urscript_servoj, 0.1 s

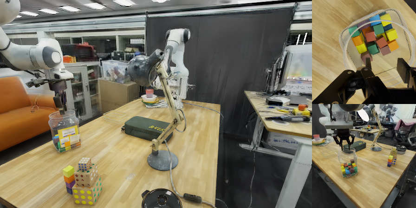R joints 12 31 17 -104 -15 134 78, 579 300 204, 2 -1 -100, 68 74 0, 45. Camera 155 -488 490, 83 46 -30, 49 -87 2
servoj([0.2075, 0.5403, 0.3052, -1.8198, -0.2581, 2.3468, 1.3668])
rq_move(125)

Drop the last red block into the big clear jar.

servoj([0.1799, 0.4463, 0.3405, -1.8056, -0.1930, 2.2254, 1.3236])
rq_move(127)
